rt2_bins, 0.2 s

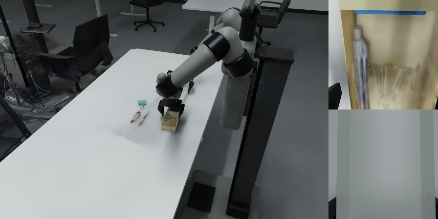R 312 -284 20, 0 50 -87, 100 -1 0, 75. L 300 -15 26, 2 -7 -100, -99 -12 -1, 89. Camera -34 1058 870, 27 -77 -58, -95 -33 0

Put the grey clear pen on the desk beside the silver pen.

0 128 128 128 128 128 128 62 128 128 128 129 128 129 76
